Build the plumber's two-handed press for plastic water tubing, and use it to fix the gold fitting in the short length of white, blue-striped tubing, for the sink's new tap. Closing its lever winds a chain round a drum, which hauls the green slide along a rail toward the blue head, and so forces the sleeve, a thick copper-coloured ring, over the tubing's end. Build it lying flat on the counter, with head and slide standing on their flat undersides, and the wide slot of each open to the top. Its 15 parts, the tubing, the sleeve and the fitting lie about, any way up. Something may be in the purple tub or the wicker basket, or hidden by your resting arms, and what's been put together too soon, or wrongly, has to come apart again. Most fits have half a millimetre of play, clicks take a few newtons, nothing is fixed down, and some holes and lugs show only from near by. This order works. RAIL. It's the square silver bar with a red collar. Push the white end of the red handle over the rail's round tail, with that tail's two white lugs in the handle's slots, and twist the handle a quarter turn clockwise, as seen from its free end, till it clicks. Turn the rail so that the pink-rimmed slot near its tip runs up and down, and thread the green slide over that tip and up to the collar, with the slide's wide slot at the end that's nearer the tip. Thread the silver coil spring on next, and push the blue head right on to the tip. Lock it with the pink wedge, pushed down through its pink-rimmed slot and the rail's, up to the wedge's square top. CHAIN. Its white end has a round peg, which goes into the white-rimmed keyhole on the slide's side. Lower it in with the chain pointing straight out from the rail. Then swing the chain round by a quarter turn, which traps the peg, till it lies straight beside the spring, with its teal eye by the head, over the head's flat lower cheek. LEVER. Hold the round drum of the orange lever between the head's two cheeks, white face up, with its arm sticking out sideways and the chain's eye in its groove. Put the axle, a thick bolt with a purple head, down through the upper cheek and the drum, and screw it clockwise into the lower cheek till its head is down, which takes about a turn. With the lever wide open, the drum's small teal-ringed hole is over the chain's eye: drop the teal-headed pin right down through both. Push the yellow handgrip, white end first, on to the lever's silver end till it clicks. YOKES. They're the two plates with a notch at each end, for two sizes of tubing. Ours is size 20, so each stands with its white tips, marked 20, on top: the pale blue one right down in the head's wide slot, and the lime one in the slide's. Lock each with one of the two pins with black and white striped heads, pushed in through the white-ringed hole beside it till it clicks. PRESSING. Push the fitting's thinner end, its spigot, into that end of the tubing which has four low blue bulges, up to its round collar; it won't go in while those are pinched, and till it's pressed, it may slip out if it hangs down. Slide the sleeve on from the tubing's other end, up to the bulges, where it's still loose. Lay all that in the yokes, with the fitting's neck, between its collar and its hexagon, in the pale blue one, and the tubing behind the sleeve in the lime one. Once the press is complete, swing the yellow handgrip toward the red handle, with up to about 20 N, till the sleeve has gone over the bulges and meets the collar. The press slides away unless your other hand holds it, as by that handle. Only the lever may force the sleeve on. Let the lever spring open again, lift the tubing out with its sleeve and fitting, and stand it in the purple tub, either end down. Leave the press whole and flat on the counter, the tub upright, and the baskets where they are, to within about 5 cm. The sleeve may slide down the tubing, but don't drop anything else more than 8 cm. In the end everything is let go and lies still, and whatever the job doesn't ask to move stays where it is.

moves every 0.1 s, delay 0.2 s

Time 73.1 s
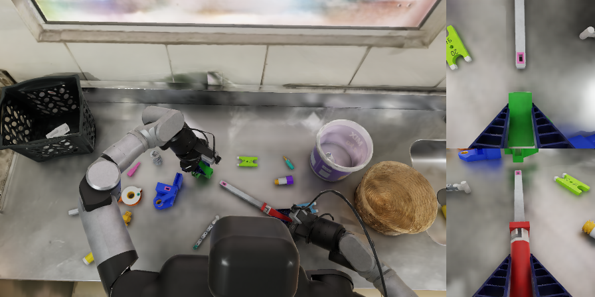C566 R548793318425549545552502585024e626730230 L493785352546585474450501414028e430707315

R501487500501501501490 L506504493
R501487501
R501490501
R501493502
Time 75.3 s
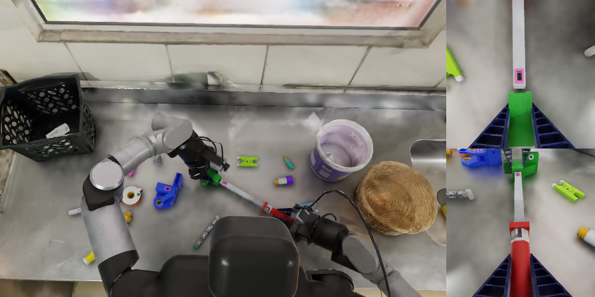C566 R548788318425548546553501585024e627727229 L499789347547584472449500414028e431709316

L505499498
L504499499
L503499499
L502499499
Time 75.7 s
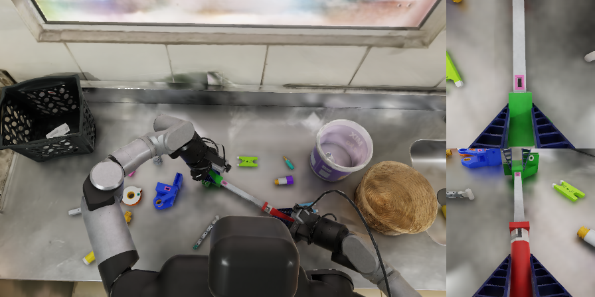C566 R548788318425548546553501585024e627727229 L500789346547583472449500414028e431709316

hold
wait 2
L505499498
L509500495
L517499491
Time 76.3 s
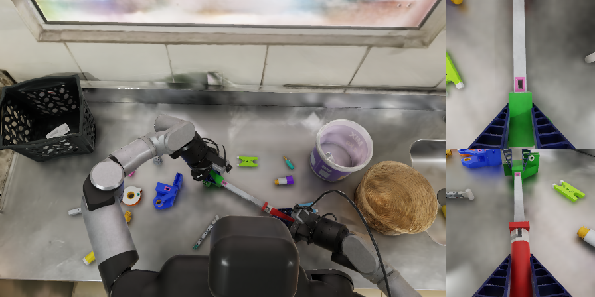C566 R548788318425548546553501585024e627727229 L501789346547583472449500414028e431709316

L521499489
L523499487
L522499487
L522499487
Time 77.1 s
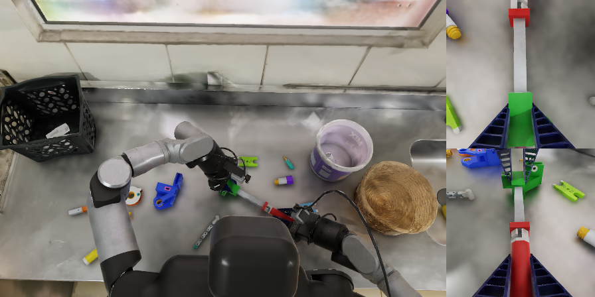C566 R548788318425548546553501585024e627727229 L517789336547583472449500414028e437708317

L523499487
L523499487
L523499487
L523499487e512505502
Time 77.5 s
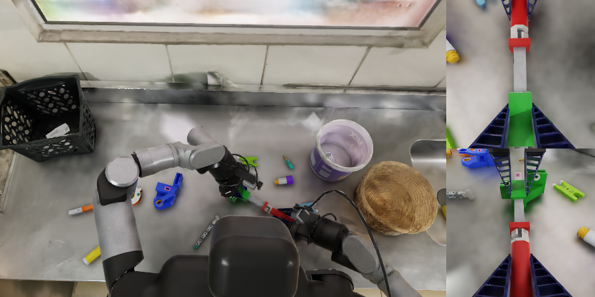C566 R548788318425548546553501585024e627727229 L526788331547583471449499414028e441707318

L523499487e513505502
L520498488
L516498491
L509499495
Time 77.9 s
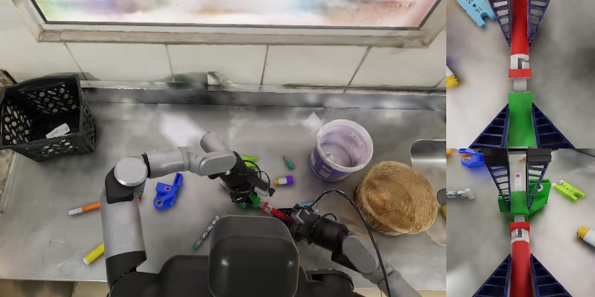C566 R548788318425548546553501585024e627727229 L534788326547583471449499414028e446708319

L505500497
L502500499
L502500499
L502500499
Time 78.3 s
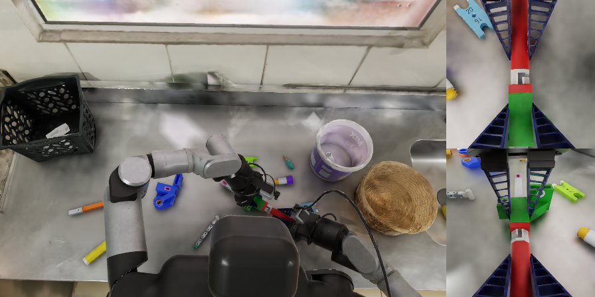C566 R548788318425548546553501585024e626727229 L536788325547584472449500414028e448708319

L502500499
L502499499
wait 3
R500501499501500501490 L501502499501501501490
R500503499 L501504499501500502490
R500504500501500503490 L501504499501500503490
R500505500502500504490 L501505500502500503490
R500504501501500503490 L500503500
R499502500501500502490
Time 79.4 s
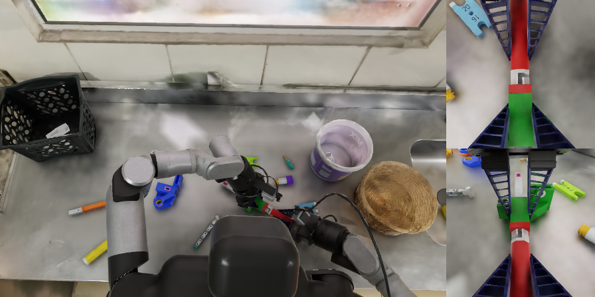C566 R549790317424545547553501585024e625730227 L537790325544586473449500414028e449707319

R499501500
hold
hold
hold
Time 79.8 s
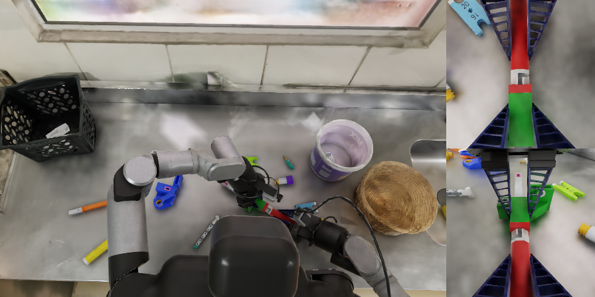C566 R549791317423543547553501585024e623733226 L537790325544586474448500414028e450707320

L500500499500500500514
L500500499500500500514
L500501500500500500512
L497502502
L497501502
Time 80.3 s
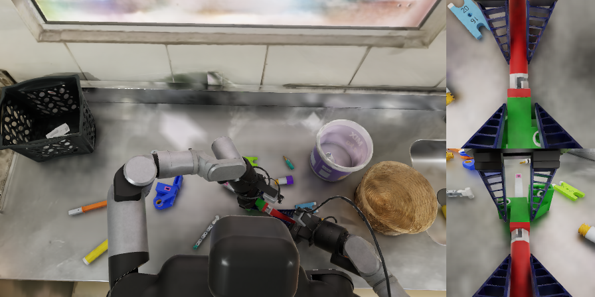C566 R549791318423543547553501585024e623733226 L538789324544586474448500414040e450707320

L498501501
L498501501
L498501501
hold
L498497501
L498493501
L497484502
L497477502
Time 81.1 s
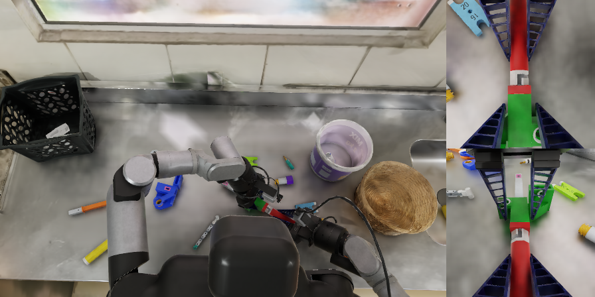C566 R549791318423543547553501585024e623733226 L536789325543586474449500414040e449706319

L494467506500499499500
L492459509499497498500
L487454517499492496500
L483452521499488495500
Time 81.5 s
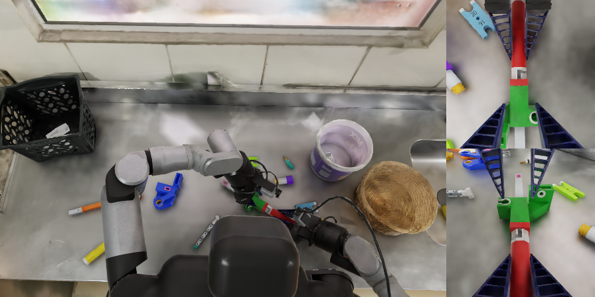C566 R549791318423543547553501585024e623733226 L534777327545585474450499413040e444700319

L473455528498483493500
L467458533498480491500e454495483
L457469537498477490500e448503477
L451477536499476489500
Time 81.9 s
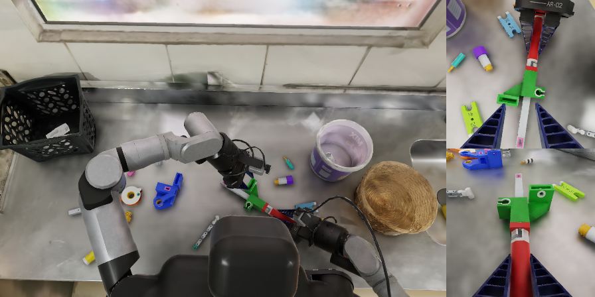C566 R549791318423543547553501585024e623733226 L525760337556581481468500405040e432694315

L443488533499476489500
L439495528500477490500
L435504523501478490500
L435508520502479490500
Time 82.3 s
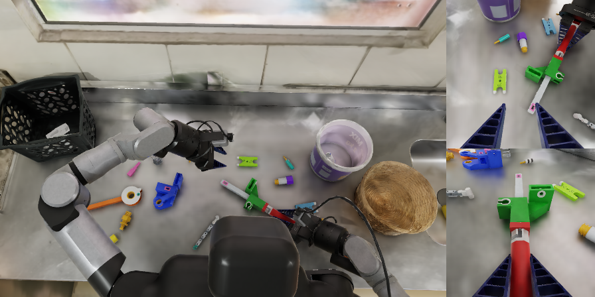C566 R549791318423543547553501585024e623733226 L500752354571570505507500400040e409695301

L433516515502479491500
L434519511502479492500
L436524507502480493500
L439526505503481493500e484508464
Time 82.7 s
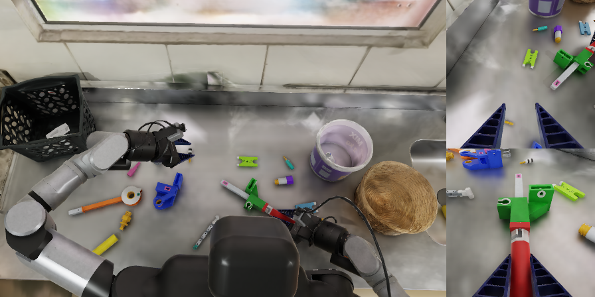C566 R549791318423543547553501585024e623733226 L473757362575559530537500407040e395697285

L446529502503483494500e488512471
L451531501503484495500
L461528501502487496500
L469526500501490497500
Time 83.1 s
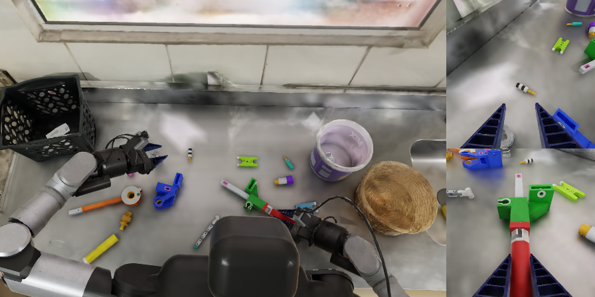C566 R549791318423543547553501585024e623733226 L452768364571550551558501418040e388700272

L481518501501493498500
L488514501500495499500
L495505501
L499502501
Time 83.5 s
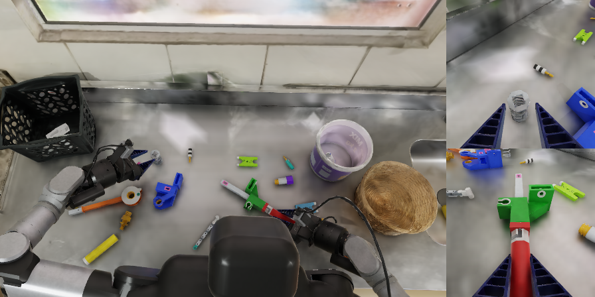C566 R549791318423543547553501585024e623733226 L442776364566547558566500425040e387704268

hold
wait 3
L500499501501497500500
L500499501501493500500
L500500498500487500500
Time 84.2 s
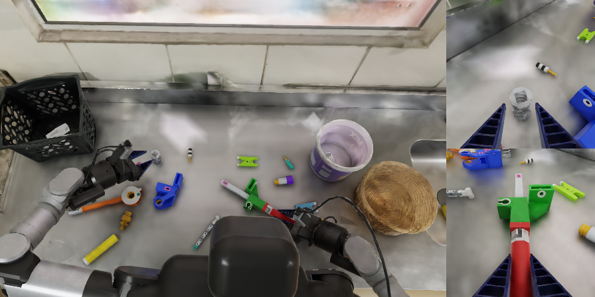C566 R549791318423543547553501585024e623733226 L442776365565547560568500427040e387705267

L500500498500483500500
L503501496499486499500
L504500497499491499500
L502500498500496500500
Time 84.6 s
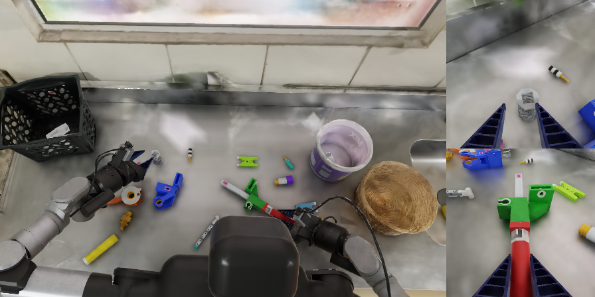C566 R549791318423543547553501585024e623733226 L441776365551547573582500443040e386705263

L502500499
hold
hold
hold
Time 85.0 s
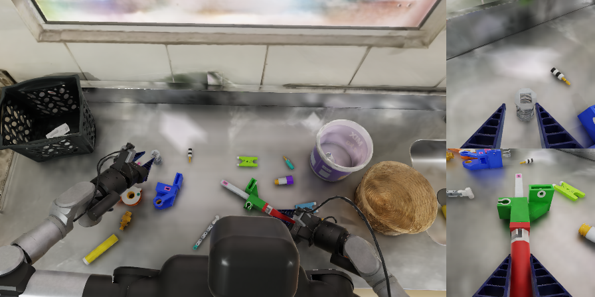C566 R549791318423543547553501585024e623733226 L442776365548547574584500446040e385706261

hold
L502503501500499500515
L503506502500499500515
L507513505500499499509
L508518508
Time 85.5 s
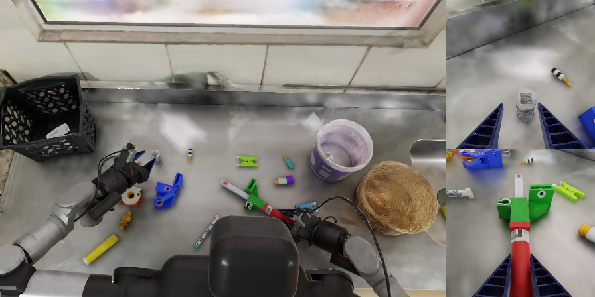C566 R549791318423543547553501585024e623733226 L442777365547547575584500446054e386708262

L508518508
L507514508
L504509506
L502505503
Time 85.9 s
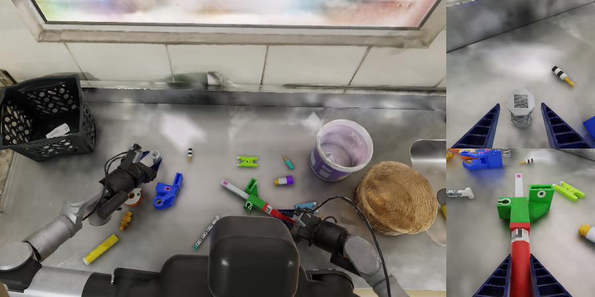C566 R549791318423543547553501585024e623733226 L446783368547546575585499447055e387714265

L500503501
L500501501
L499500501
hold
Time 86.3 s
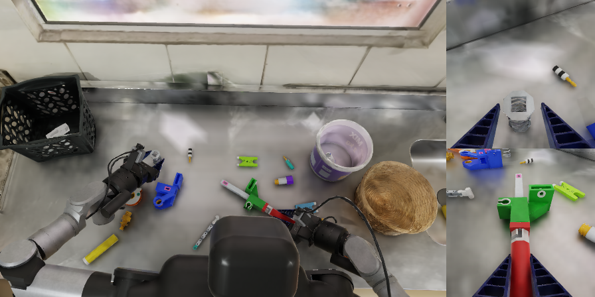C566 R549791318423543547553501585024e623733226 L447785369547546575585499447055e387716266

hold
hold
L499500500499499500460
L499500500499500500460
L500500500500500500460
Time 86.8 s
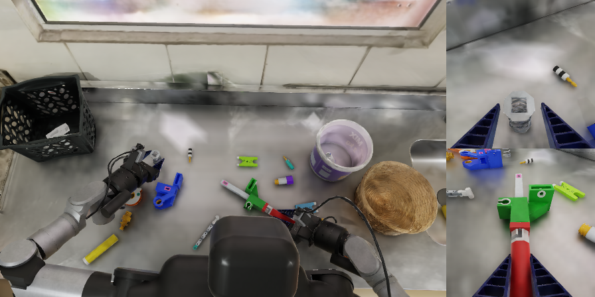C566 R549791318423543547553501585024e623733226 L446786369547547575585499448042e387716266

L500500500500500500469
L500500500500500500469
L501500500500500500469
hold
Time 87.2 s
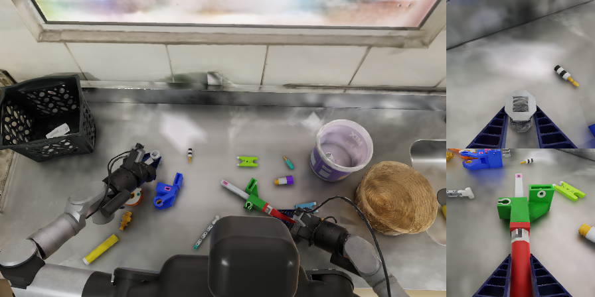C566 R549791318423543547553501585024e623733226 L446785369547547575585500447031e387715266

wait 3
L500497500
L500493500
L500487500
L500482500499499501490
L503478500498497502490
L506477499496496502490
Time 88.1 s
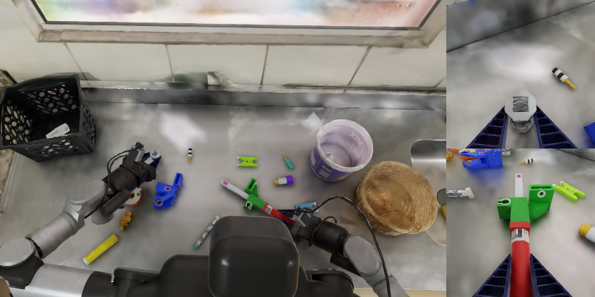C566 R549791318423543547553501585024e623733226 L446781369546547575585499448031e387710267

L510480497494494503490
L510482497492491504490
L514486495490490504490
L515488496490489504490
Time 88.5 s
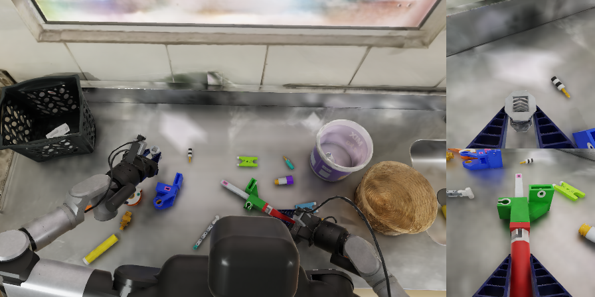C566 R549791318423543547553501585024e623733226 L448774368537555575590499456031e388702270

L518491496489488504490
L519492496487488503490
L520492497486487502490
L519492498486485502490
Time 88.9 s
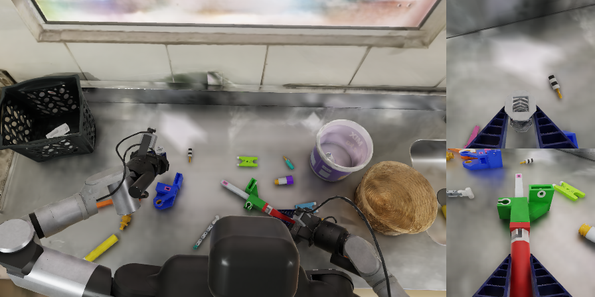C566 R549791318423543547553501585024e623733226 L454771365518572567597499476031e393701281

L522494497484482501490
L522496497482481500490
L524499496480480497490
L523502495479478496490
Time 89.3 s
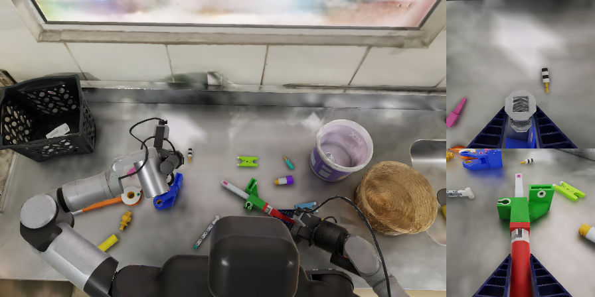C566 R549791318423543547553501585024e623733226 L462770362500587550600498502031e405706298

L524505495479477495490
L524508495479476493490
L523512494479476491490
L523514494480476489490
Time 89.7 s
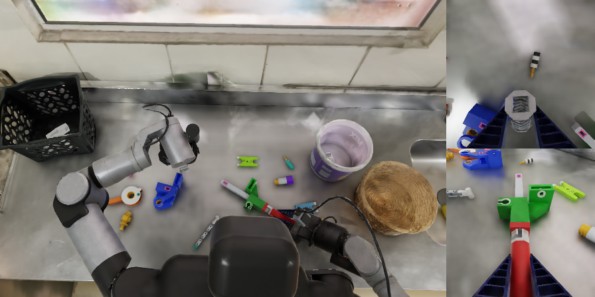C566 R549791318423543547553501585024e623733226 L471772359495597523595497530031e419708310

L524518493481476487490e520507508
L525521493481477486490e515509505
L522524494483478486490
L523526494485478485490
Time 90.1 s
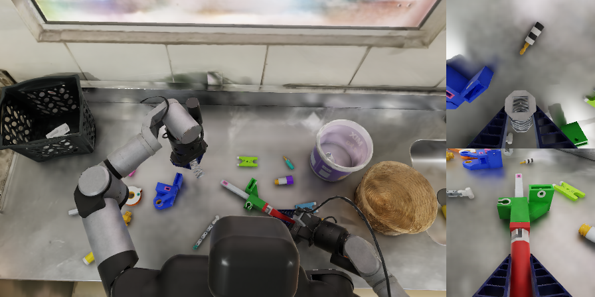C566 R549791318423543547553501585024e623733226 L482779354512599490577497564031e429713315

L518525494488481487490
L516522495491485489490
L511516497494489492490
L508512498496493494490
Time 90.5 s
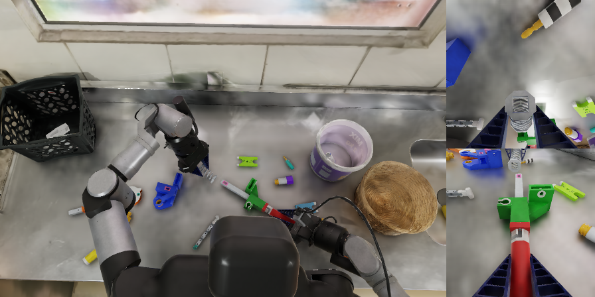C566 R549791318423543547553501585024e623733226 L490789352533592479556498583031e431720314

L505505499498497497490
L502502499
hold
hold
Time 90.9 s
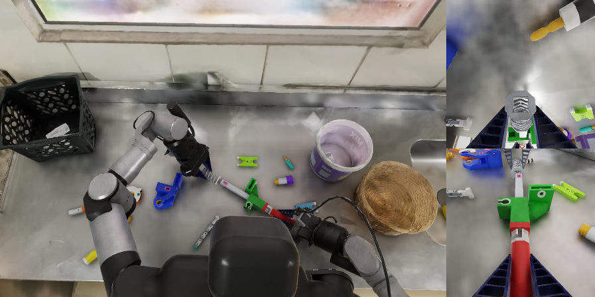C566 R549791318423543547553501585024e623733226 L492792351539590478551499586031e431724313

L502500500
L504501500
L506501500499500499490
L507501500
L506501499499501500490
L505501499
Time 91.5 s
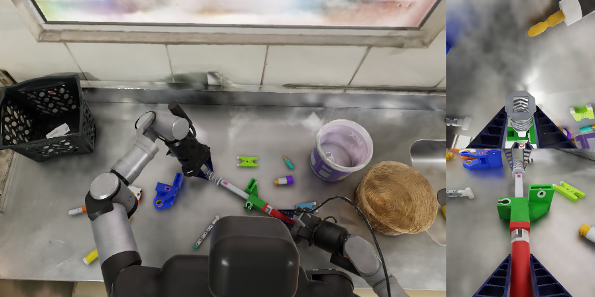C566 R549791318423543547553501585024e623733226 L494792351539589477551500586031e432724313

L504500498
L503500498
L503500498
L502501499
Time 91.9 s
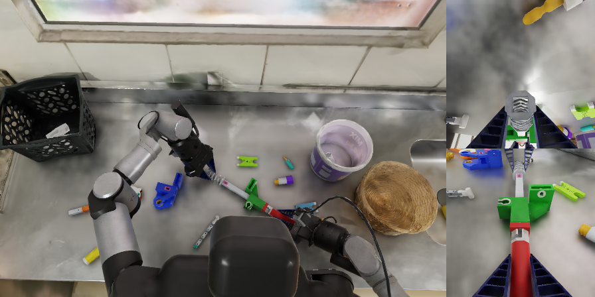C566 R549791317423543547553501585024e623733226 L496792350539589476552500585031e434724314

hold
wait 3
L506501496
L511500493
L517500489
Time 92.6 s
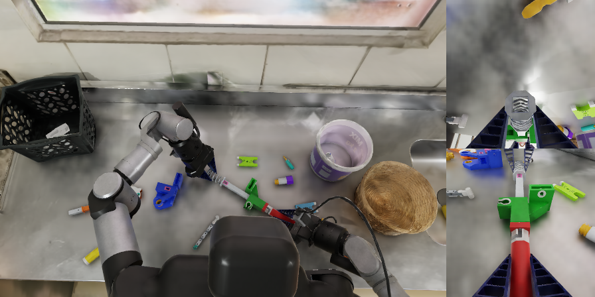C566 R549791317423543547553501585024e623733226 L497792350539589476552500586031e434725313

L522501487
L525501485
L524500485
L524500485
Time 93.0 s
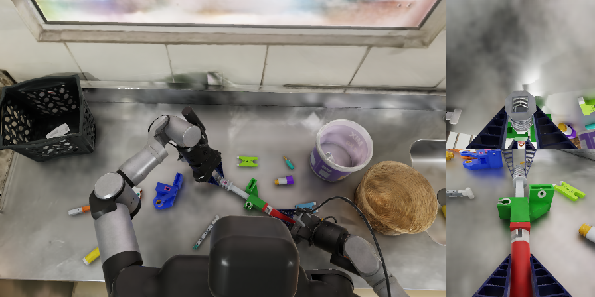C566 R549791317423543547553501585024e623733226 L505792345539589476552500586031e434726313

L524501485
L525500486
L521500487
L514500492
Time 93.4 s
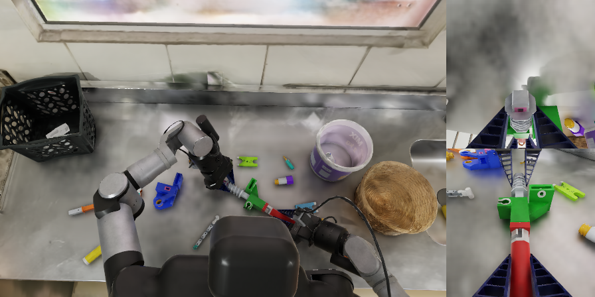C566 R549791318423543547553501585024e623733226 L515792338539589476552500586031e437727313

L507500496
L502500499
hold
hold
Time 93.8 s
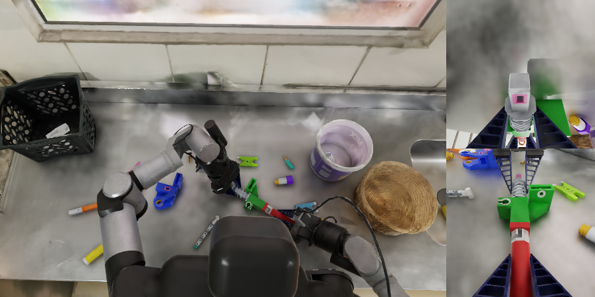C566 R549791318423543547553501585024e623733226 L518793336539589476552500585031e438728314

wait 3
L501500499500500500514
L501500499500500500514
L501500500500500500512
L498500502
L497496502
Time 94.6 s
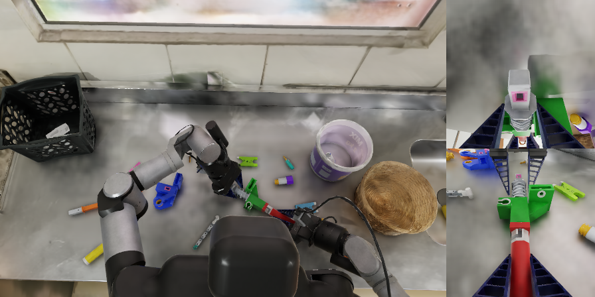C566 R549791318423543547553501585024e623733226 L519793336539589476552500585043e438728314

L497492502
L495485503500499500500
L493479503501498500500
L488473505502493502500
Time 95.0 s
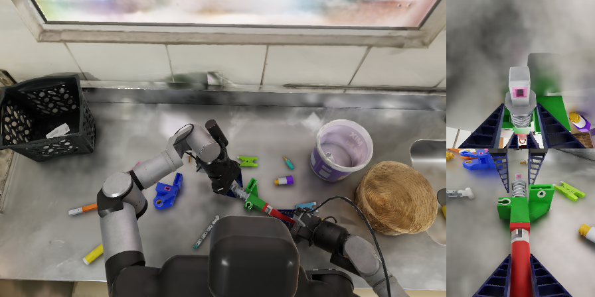C566 R549791318423543547553501585024e623733226 L518790336539589476552501586043e437726314

L485470504502489503500
L480471504502485504500
L477473503502481505500
L474478503502476507500
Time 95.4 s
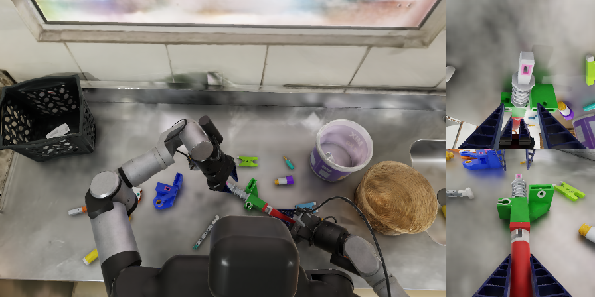C566 R549791318423543547553501585024e623733226 L512779338538591483537501593043e429720313

L473482502502474507500
L471487501502472508500
L470489502501471508500e482490490
L470493501500471508500e487493492
